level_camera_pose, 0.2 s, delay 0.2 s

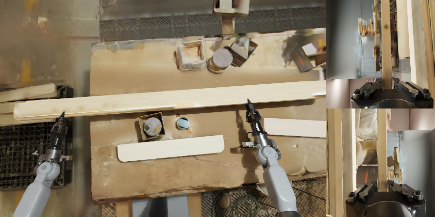R 456 934 177, -19 12 97, -1 -99 12, 19. L -530 933 109, 13 12 99, 0 99 -12, 19. Camera 1088, 0 99 14, 100 0 0
R614733294481512597499401512019 L367733277513512599500599488019

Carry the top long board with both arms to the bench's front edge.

R614730295481509598499400509000 L367730278513509599500600491000
